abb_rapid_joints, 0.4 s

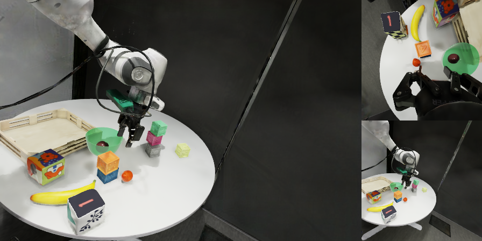R joints -5 43 -11 -84 10 115 8, 649 -147 145, -18 7 -98, 44 90 -2, 73. Camera 130 -504 569, 87 28 -41, 41 -87 28
MoveAbsJ [-4.9,43.2,-10.9,-84.3,9.8,115.2,8.0], vmax, fine, tool0;
g_MoveTo 73.0;

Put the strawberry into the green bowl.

MoveAbsJ [-12.2,50.2,-11.5,-79.1,14.6,113.3,11.0], vmax, fine, tool0;
g_MoveTo 72.5;
